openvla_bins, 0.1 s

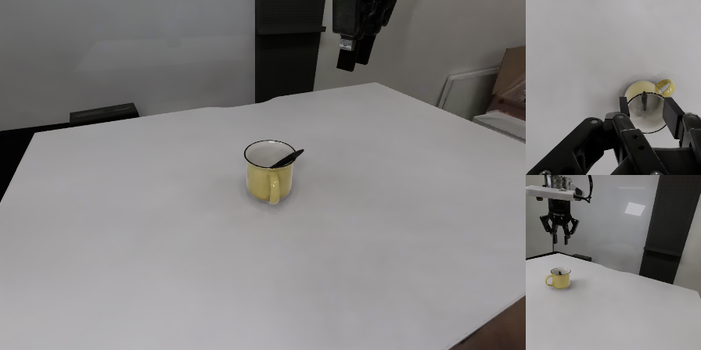R 119 -152 337, -3 77 64, -65 47 -60, 38. Camera 341, 2 -80 -61

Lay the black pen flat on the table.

113 133 138 127 125 124 88
